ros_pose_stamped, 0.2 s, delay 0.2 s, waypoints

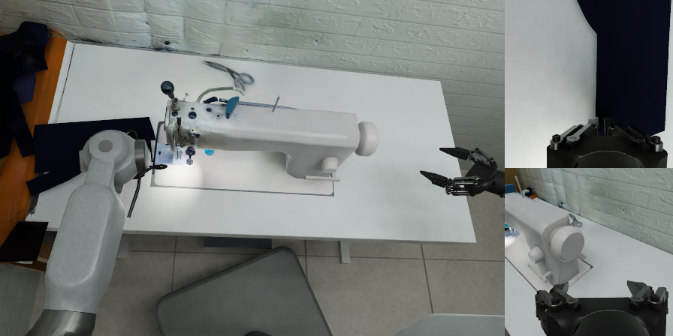R 291 -453 198, 75 31 -59, 36 -93 -4, 89. L 591 158 11, 34 -8 -94, 91 -21 35, 10. Camera 211 144 865, 28 -27 -92, -39 -91 15
right_pose: {position: {x: 0.2908, y: -0.4526, z: 0.1979}, orientation: {x: -0.878, y: -0.154, z: -0.443, w: 0.100}}
right_gripper: {position: 0.0894}
left_pose: {position: {x: 0.5906, y: 0.1580, z: 0.0114}, orientation: {x: 0.771, y: 0.611, z: 0.110, w: 0.142}}
left_gripper: {position: 0.0097}

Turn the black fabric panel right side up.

left_pose: {position: {x: 0.5905, y: 0.1580, z: 0.0114}, orientation: {x: 0.771, y: 0.612, z: 0.108, w: 0.139}}
left_gripper: {position: 0.0000}
